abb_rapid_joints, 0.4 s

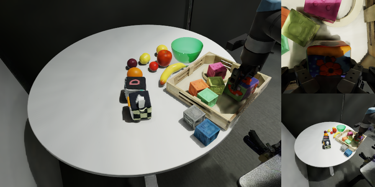R joints -193 -75 132 -147 -90 -19, 438 33 64, -1 0 -100, 10 -100 0, 74. Camera 134 550 547, 66 -24 -72, -42 -91 -8
MoveAbsJ [-193.4,-75.3,132.5,-146.8,-89.9,-19.1], vmax, fine, tool0;
g_MoveTo 74.3;

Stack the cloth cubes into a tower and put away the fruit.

MoveAbsJ [-193.0,-84.8,128.8,-133.9,-89.9,-18.6], vmax, fine, tool0;
g_MoveTo 34.5;
